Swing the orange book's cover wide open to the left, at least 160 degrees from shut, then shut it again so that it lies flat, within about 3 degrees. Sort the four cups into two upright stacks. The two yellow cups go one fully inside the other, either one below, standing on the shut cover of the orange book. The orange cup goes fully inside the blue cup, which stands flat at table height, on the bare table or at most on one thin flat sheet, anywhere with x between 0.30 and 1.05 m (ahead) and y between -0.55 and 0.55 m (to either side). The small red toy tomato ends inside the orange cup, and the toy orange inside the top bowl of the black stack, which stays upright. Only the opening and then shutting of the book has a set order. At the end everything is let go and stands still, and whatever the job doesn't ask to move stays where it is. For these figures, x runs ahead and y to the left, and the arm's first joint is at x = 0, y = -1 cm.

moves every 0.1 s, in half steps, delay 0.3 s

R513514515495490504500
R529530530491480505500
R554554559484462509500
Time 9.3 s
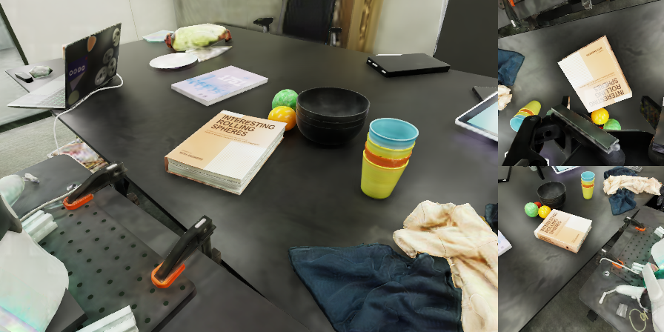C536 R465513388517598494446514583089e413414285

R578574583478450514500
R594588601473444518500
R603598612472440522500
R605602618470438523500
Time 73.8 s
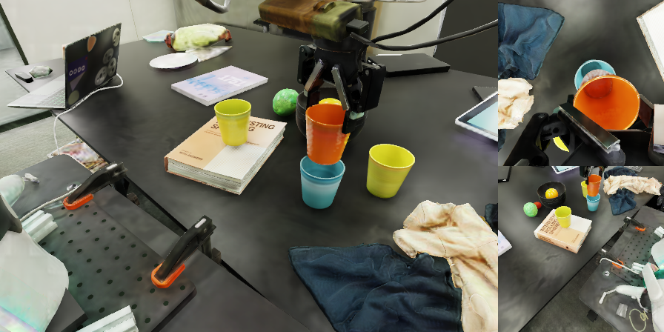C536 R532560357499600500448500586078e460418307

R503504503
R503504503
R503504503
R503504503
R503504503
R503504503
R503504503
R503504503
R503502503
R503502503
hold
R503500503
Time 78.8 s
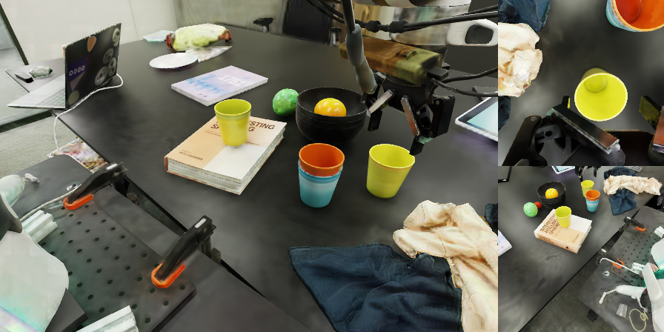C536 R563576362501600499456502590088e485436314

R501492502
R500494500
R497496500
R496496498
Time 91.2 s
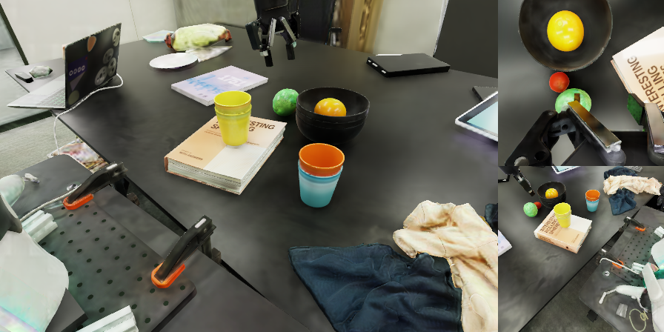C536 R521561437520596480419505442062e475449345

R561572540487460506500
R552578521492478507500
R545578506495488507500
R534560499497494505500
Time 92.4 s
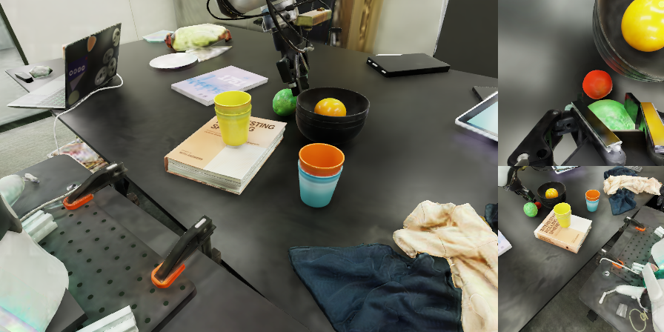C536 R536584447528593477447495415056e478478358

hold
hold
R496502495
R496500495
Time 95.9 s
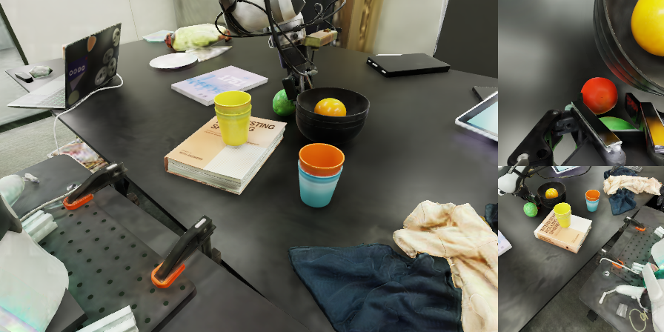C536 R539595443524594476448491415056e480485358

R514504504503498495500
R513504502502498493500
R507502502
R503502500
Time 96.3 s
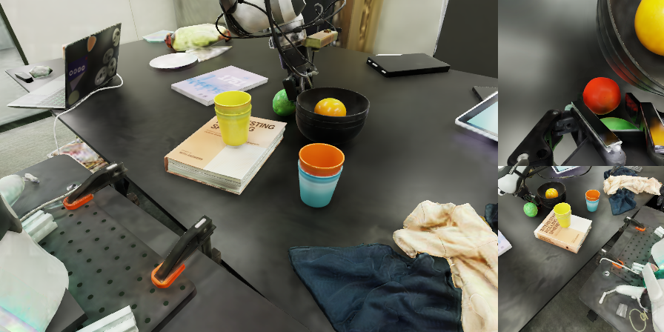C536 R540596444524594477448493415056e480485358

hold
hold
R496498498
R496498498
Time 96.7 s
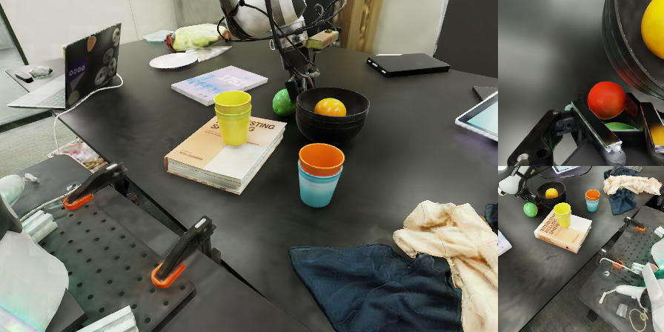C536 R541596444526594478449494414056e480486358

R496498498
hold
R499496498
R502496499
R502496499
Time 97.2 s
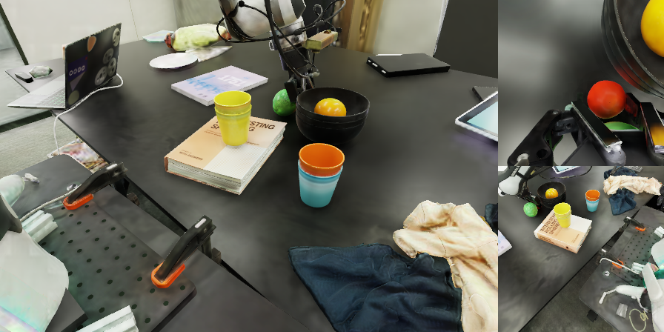C536 R541597444527594478449495414056e480486358

R502496499
R500496500
R500496500
R499496498
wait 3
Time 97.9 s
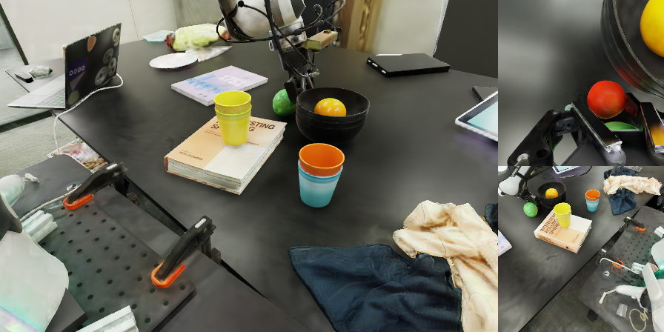C536 R541596444527594478448495415056e480486358

hold
hold
hold
hold
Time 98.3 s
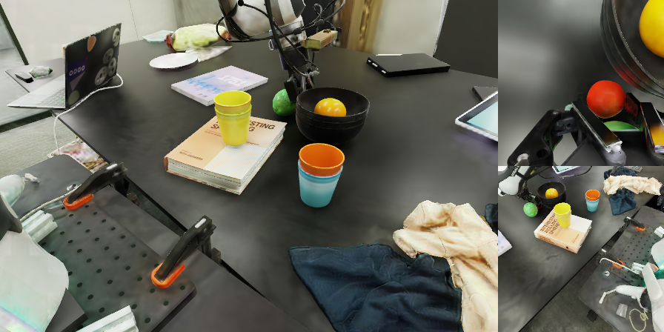C536 R541596444527594478448495414056e480485358

hold
R501500502501500502460
R501500502501500502460
R500500500501500502460
R500502500500500503460
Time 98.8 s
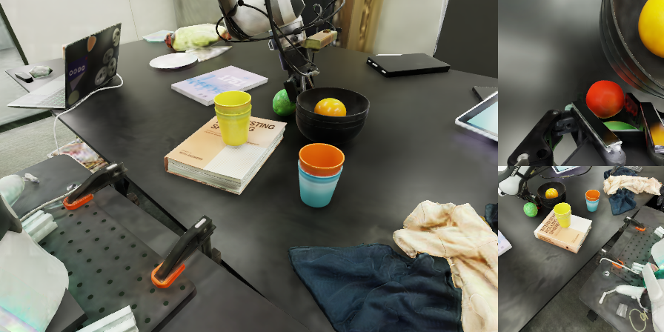C536 R541596444527594478448495415055e480485358

R500502500500500503460
R500502500500500503460
R501484504
R501464507
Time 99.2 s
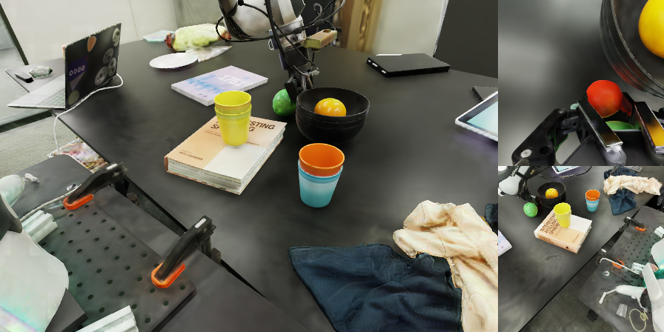C536 R541596444527594478448495414046e480485358

R502440511
R502424514
R498414513
R492412512497498505490
R487404509500512506490
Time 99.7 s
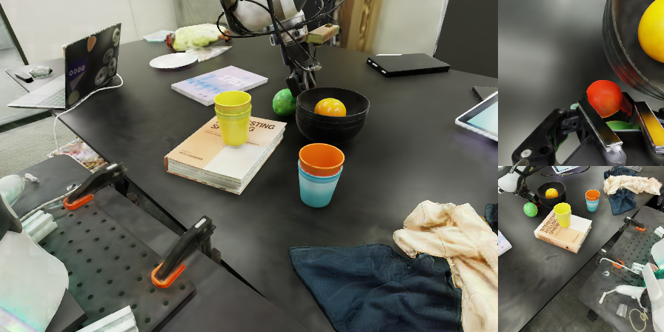C536 R542592445528594479448496415046e479483357

R481396503504526507490
R478398484509544508490
R477404467514558507490
R473424420515566508490
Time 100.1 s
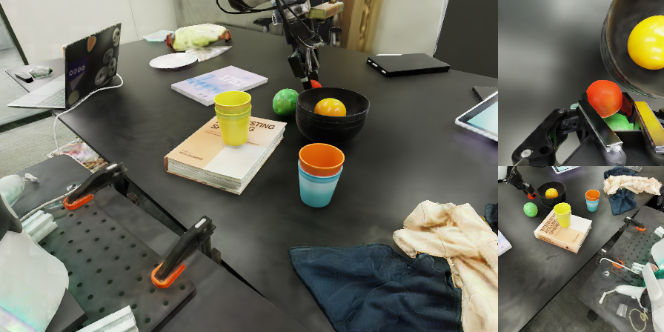C536 R543579447528594479445497416046e479477357

R469442376516570510490
R466462339515566508490
R461474319515562508490
R448486304514562507490
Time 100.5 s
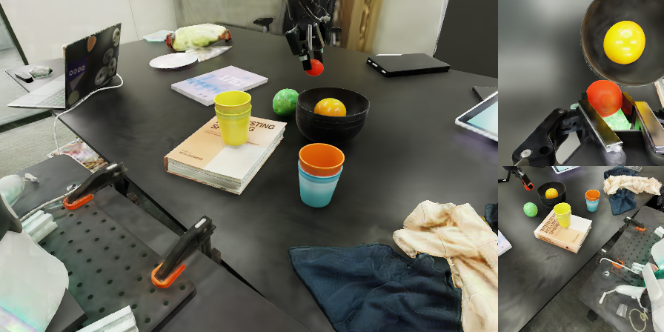C536 R542565443521596480425502434046e479466352

R430502295512562508490
R418514293511564509490
R416514297514564509490
R429502310515564505490
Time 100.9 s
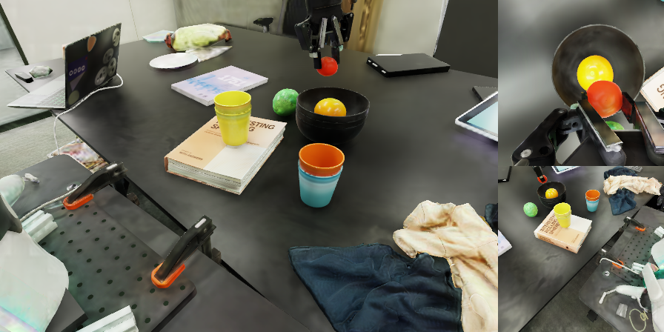C536 R545559421513598485407507464046e481447336

R450486321517562501490
R460480330516558500490
R466480339516554500490
R471492363517556498490
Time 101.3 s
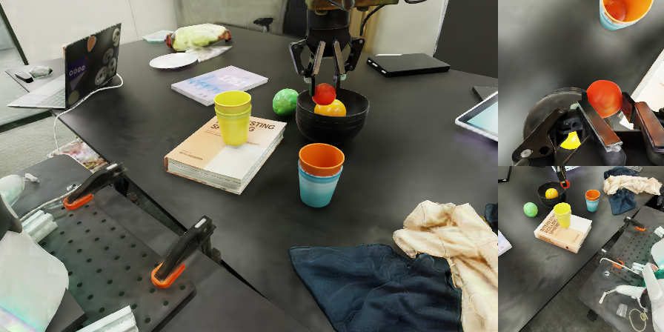C536 R537563391503599488400502498046e476431321

R475502384517558498490
R484522427513542497490
R490536461510526496490
R496536498507512496490
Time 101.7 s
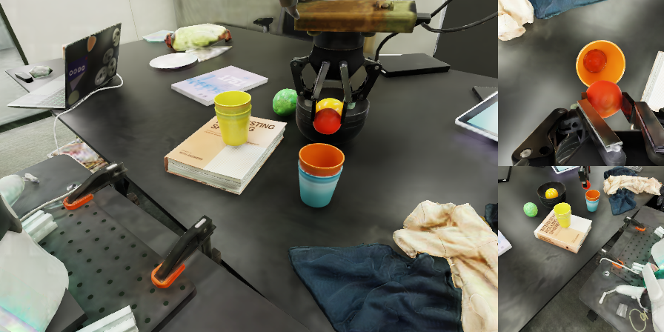C536 R533564364498600495404500529046e468422310

R501530520506504498490
R509518529
R515510532
R518504530
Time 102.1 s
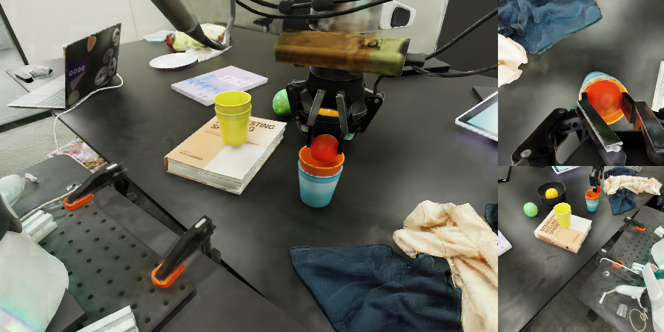C536 R530569353499600498410500544046e465420306

R518502530
R518500530
R518500530
R517500528
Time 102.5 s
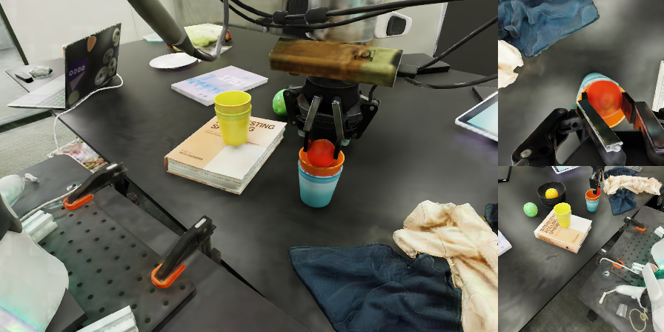C536 R529571353499600499411499546046e466421307

R515502524
R512502516
R507502508
hold
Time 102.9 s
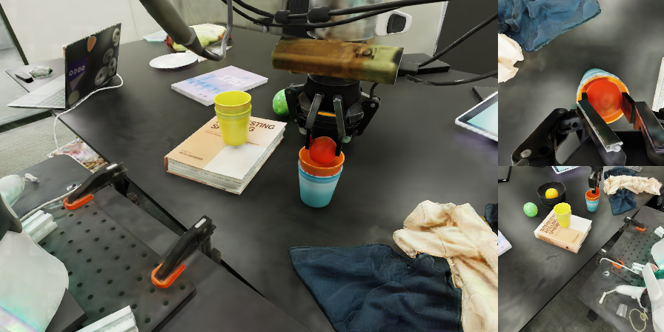C536 R530570355500600500410500544046e467421307

hold
R496498495
R496496495
R496496495
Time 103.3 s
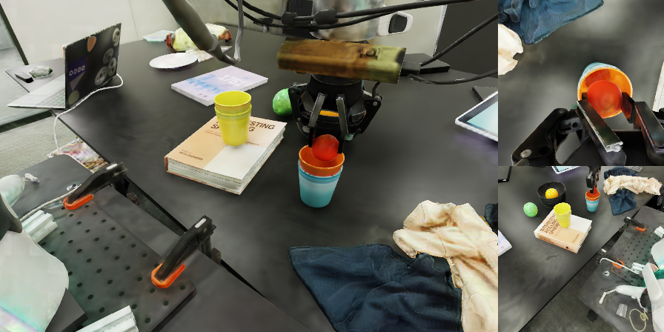C536 R532571357500600501410499544046e469422308

R496496495
R496496495
R497496497
R497496497
R499496498
R499496498
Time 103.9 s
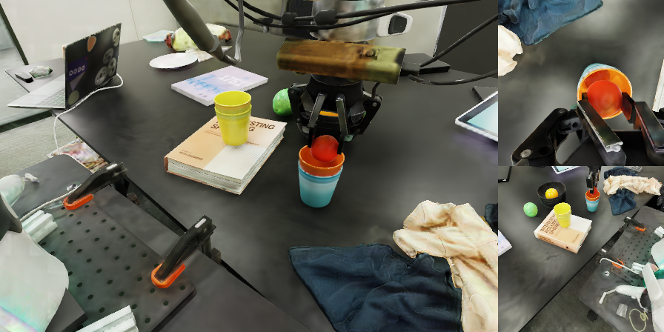C536 R532571357499600500410499544046e469422308

R499496498
R499496498
R499496498
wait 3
R496502498
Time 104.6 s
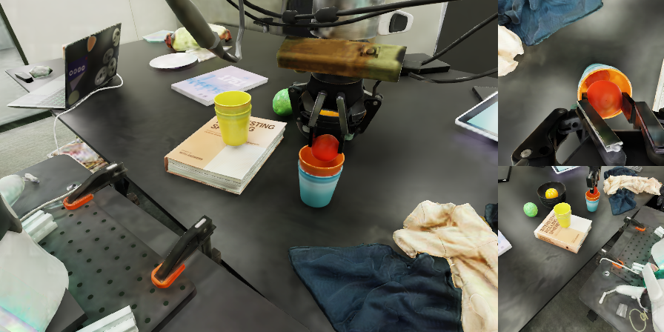C536 R532571357500600500410499544046e468422308

R496502498
R496512501
R495518504
R495520507
R498524507
R501528510
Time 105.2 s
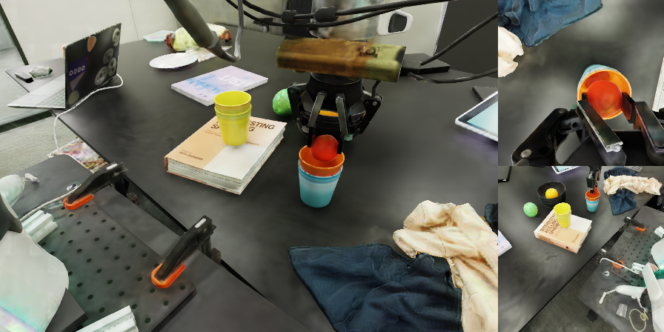C536 R531571357499600500410499544046e468422307

R504532510
R506532510
R508532509
R509532508
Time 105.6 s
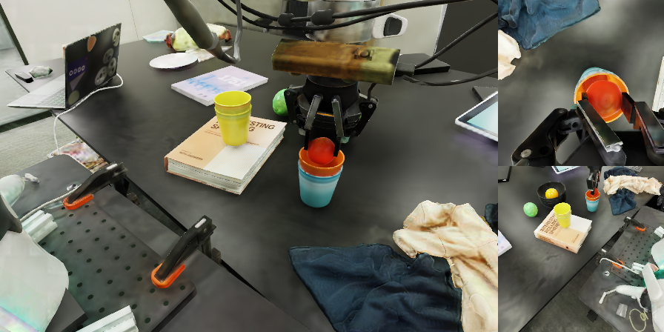C536 R530572356499600499410500544046e469422308

R509528508
R509524508
R511520509
R512516508
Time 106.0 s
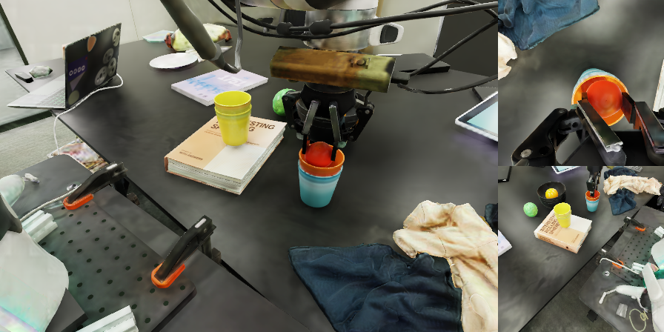C536 R529574356499600499410499544046e470423308

R512516508
R511514506
R508512506
R507506505
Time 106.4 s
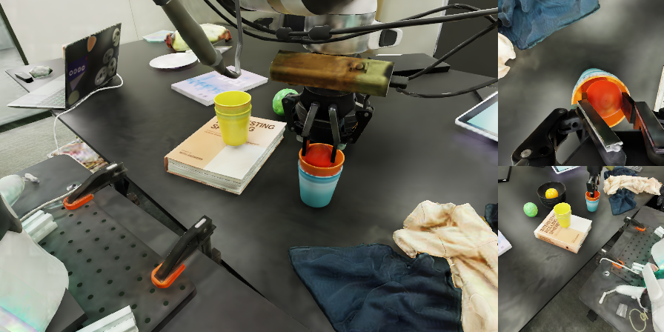C536 R530575357499600499410499544046e471424308

R507502505
R504498502
hold
hold
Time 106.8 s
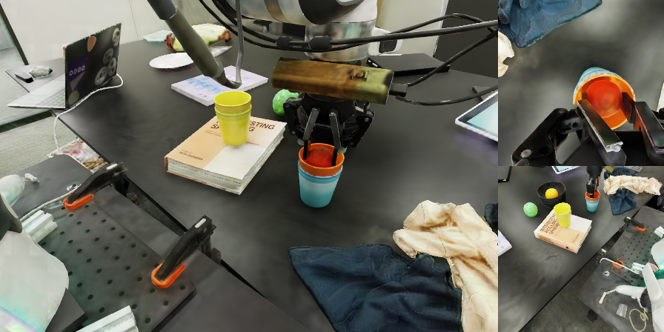C536 R530577357499600500410499544046e473425309

hold
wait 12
R499498498498500501514
R499498498500500500505
R500498500500500500505
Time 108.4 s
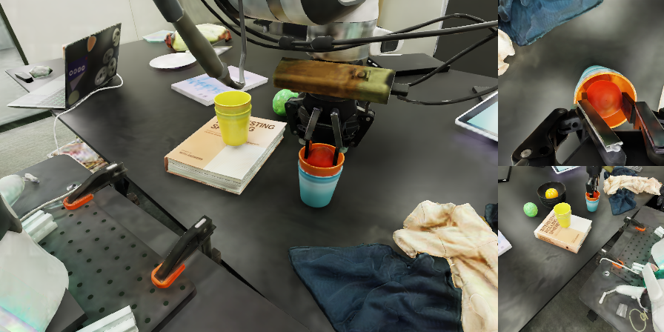C536 R531577357500600500410499544046e473425309

hold
R494506500
R496506501
R497506503
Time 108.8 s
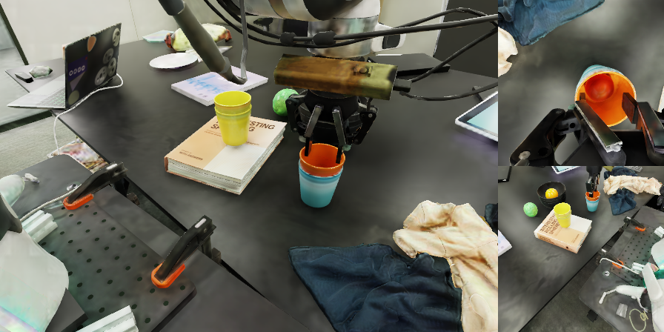C536 R531576357500600500410500544051e472425309

R497504503
R500504503
R500502503
R500502503
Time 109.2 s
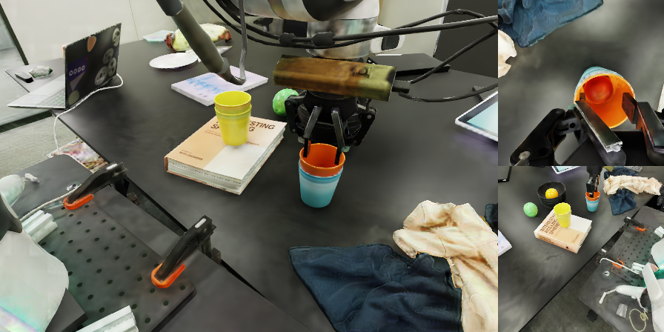C536 R531577357499600500410500544051e472425309

R500502503
R500502503
R500502503
R500502503
R500502503
R500502503
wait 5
R497482500
R495464497
R496434495500500500514
R499404493497498500514
R491366489497498500535
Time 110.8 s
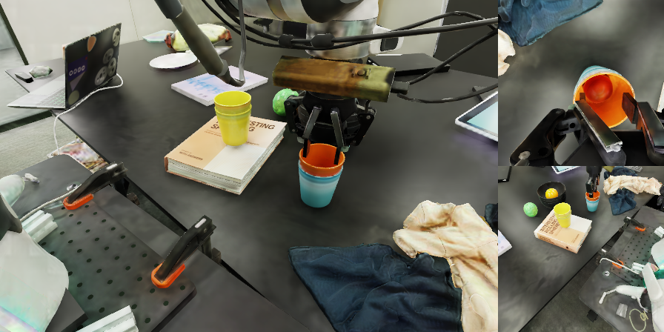C536 R531577358499600500410499544051e472424309

R481338490496496498525
R455332491496496498523
R431338491496496498515
R419362489496496498505
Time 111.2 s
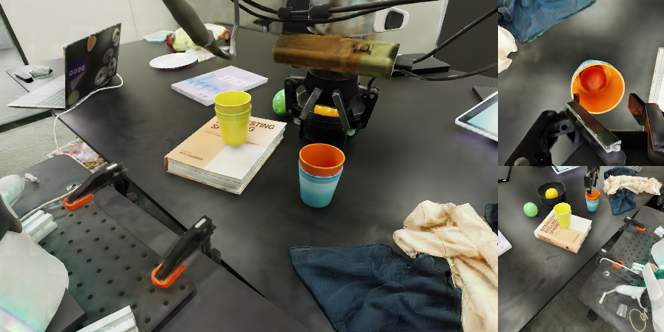C536 R530568360498600502411498545069e466421307

R414384487497496497500
R426410485497496497500
R440430486
R458452486
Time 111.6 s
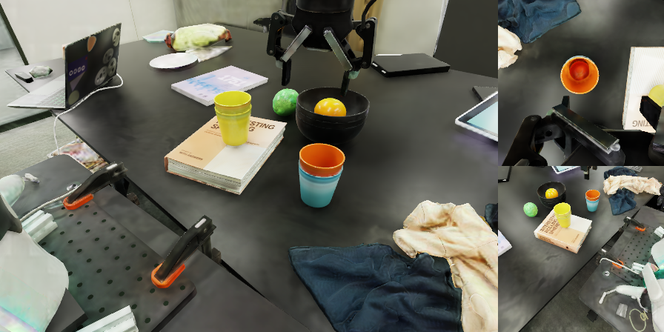C536 R524547362498600501411498545088e447414305

R474468488
R482478489
R486482491
R488482492
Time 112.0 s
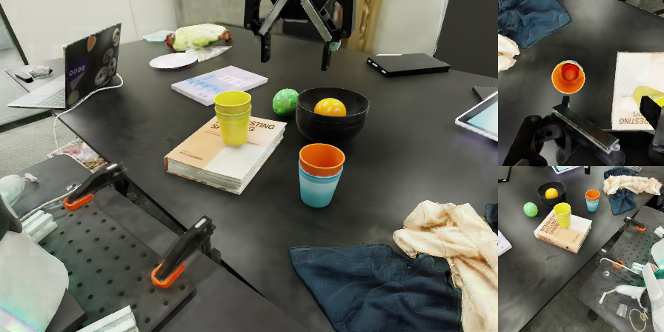C536 R517539361499600500411499545088e435412302

R489480494
R490482495
R493486495
R495492497
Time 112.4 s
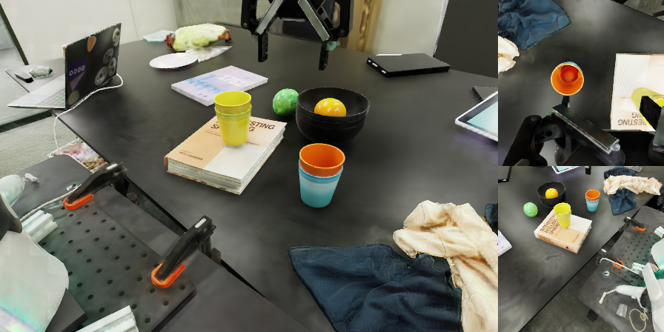C536 R516539361499600500411499545088e433412302

R497498497
hold
hold
R504502502
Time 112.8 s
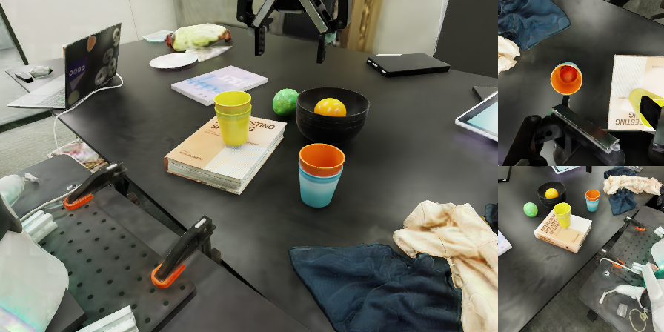C536 R515537360500600500410500544088e430412301

R503502503
R503502503
R503502503
R503502503
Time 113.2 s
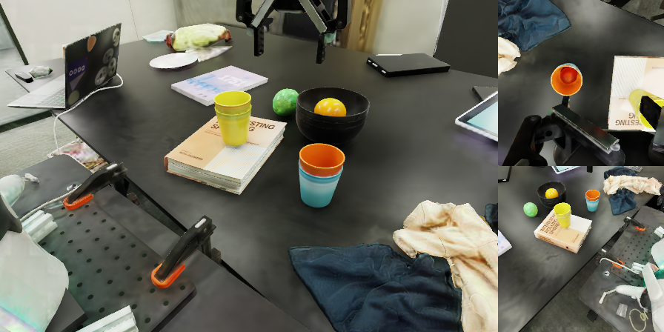C536 R514537359500600500410500544088e430412301

R503502503
R503502503
R503502503
R503502503
R503502503
R504500505
R504500505
R504498505
R503498503
hold
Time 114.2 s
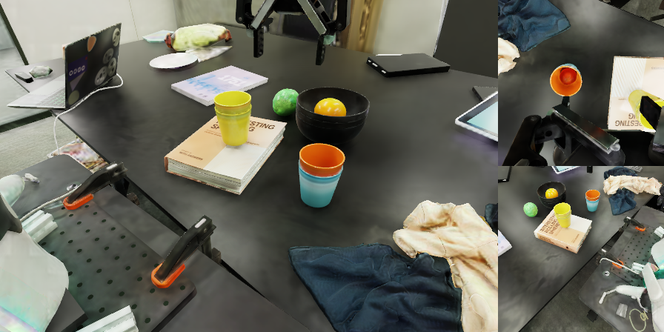C536 R514537359499600500410499544088e430412301

hold
hold
hold
hold
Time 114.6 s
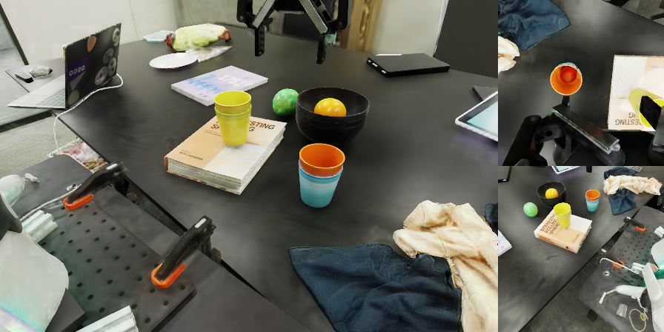C536 R515537360499600500410499544088e430412301

hold
hold
hold
hold
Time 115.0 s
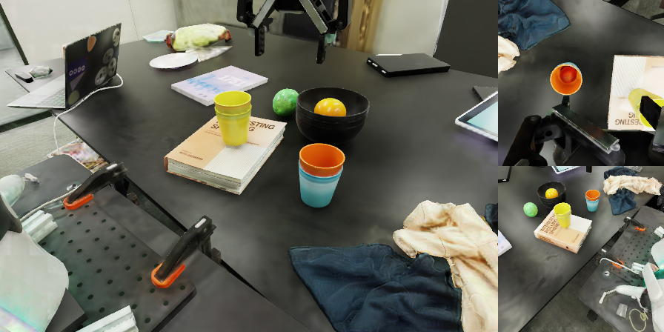C536 R515537360499600500410499544088e430412301

hold
hold
hold
hold
